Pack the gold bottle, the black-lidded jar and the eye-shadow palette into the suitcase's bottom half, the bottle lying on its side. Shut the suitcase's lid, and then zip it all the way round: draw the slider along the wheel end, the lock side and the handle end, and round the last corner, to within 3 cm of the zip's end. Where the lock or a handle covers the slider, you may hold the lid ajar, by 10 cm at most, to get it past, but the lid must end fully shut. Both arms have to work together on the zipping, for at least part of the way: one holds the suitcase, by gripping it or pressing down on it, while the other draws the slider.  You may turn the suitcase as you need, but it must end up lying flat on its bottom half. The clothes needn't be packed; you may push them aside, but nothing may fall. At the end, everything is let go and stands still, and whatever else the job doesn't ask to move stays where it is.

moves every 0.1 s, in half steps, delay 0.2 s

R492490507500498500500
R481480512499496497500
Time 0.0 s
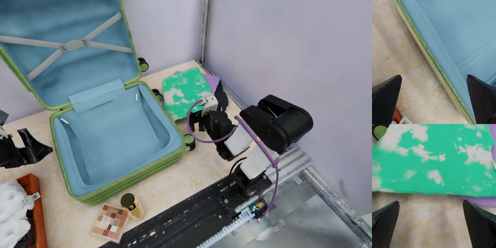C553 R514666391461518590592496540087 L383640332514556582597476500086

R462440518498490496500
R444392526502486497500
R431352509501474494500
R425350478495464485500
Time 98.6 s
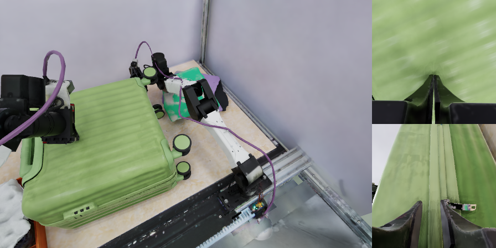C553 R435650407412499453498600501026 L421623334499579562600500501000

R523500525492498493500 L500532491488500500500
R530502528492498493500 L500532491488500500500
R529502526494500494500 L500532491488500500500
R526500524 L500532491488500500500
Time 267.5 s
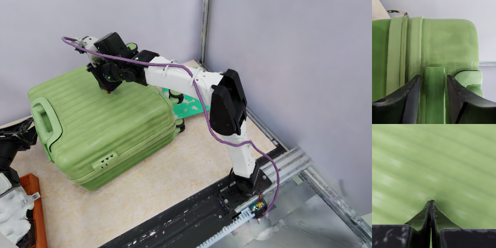C553 R426620383422548540546500589000 L359645362492503600501400503034

R499520502 L557514440492490498500
R499524502 L587522423488482498500
R500530500 L593518422488476500500
R503534499497500494500 L591516430490474506494
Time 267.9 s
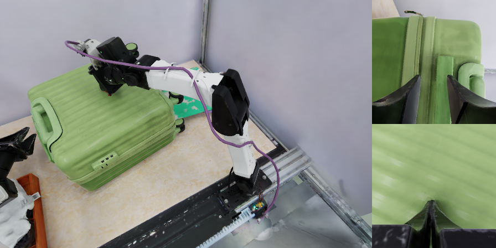C553 R426620383421545541546500589000 L360649352486509599495400508034

R503538499497500494500 L589522436490476506494
R504540498495500493500 L585522447492484507500
R505542498496500491500 L578522452494488506500
R506542497494500490500 L563514467498494508500
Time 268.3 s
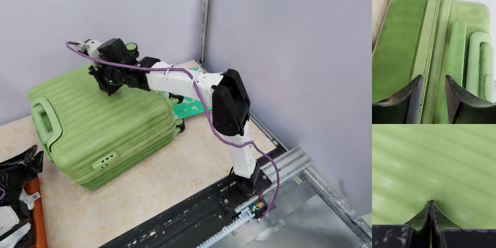C553 R425620384420543541546500589000 L372652336472517595491402515029

R506542497494498490500 L556510479501498507500
R506542497495500488500 L540502498501502507500
R506542497494500487500 L530498508503506506500
R508542498494500487500 L525494517503508506500
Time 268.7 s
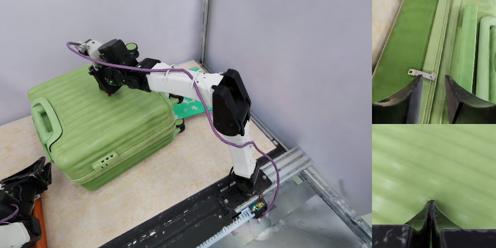C553 R425620384419542542546500589000 L380655328466520592490402518029

R506542497494500487500 L525498517502508505500
R506540497494500487500 L525502517500508504500
R506540497493500489500 L525504517500508504500
R506540497494500490500 L523504513500508504500
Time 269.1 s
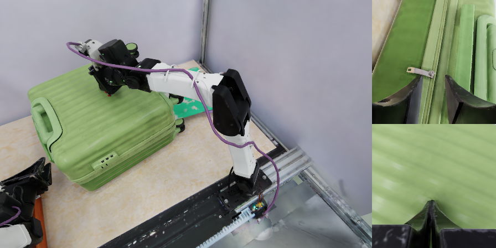C553 R425620384419541542546500589000 L380655328464518592491402516029

R506538497494500490500 L515506511499506502500
R506538497494500490500 L506508506
R506536497494500490500 L502508504
R505534498494500490500 L501504503
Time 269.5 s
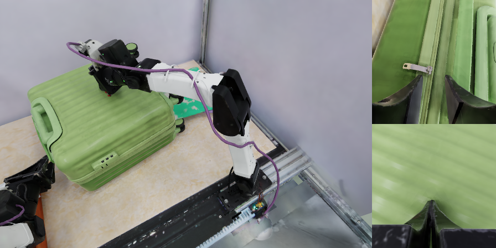C553 R425620384419542542546500589000 L383654329467517593494401516029

R505534498496500491500
R505534498496498491500
R505532496496498491500
R505532496496498491500
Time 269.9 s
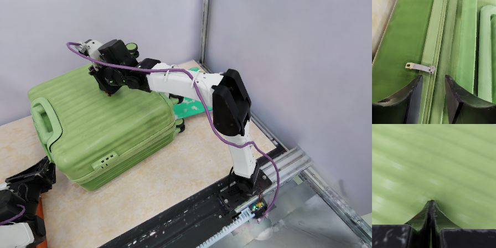C553 R425620384419542542546500589000 L383655329467518593494402517029

R505532496496500491500
R505532496496500491500
R505532496496500491500
R504532498496500491500
R505532498496500491500
R505532498496500491500
R505532498496500491500
R505532496496500491500
R505532496496500491500
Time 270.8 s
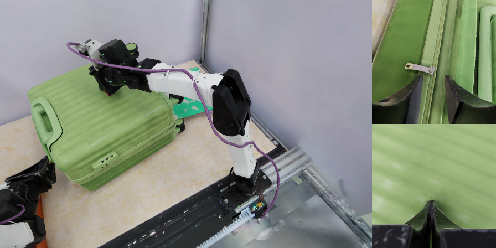C553 R425621384419542542546500589000 L383655330467518593494402517029

R504532498496500491500
R505532498496500491500
R505532498496500491500 L498502508
R505532498496500491500 L497504517
R504532498496500491500 L500508525
R504532498496500491500 L502506529
R504532498496500491500 L505500524
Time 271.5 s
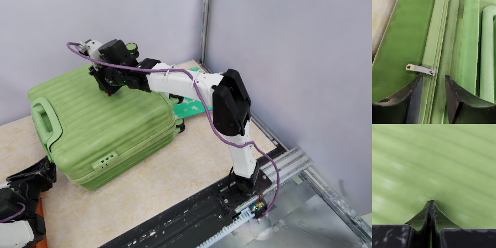C553 R425621384419542542546500589000 L383656331468519593493402518029

R505532498496500491500 L507492520505496503500
R505532498496500491500 L504488514505496503500
R505532498496500491500 L503486511505496503500
R504532498496500491500 L502484508508498502500
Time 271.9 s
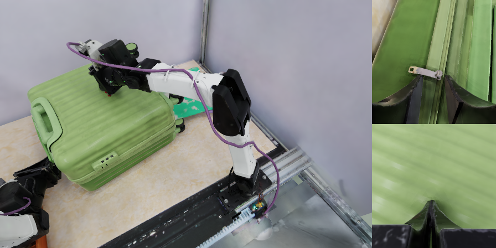C553 R425621384419542542546500589000 L385658334469521593493402520029

R504532498496500491500 L504482509508500502500
R504532498496500491500 L505482507508502502500
R505532498496500491500 L505482507508502502500
R505532498496500491500 L505482507508502502500
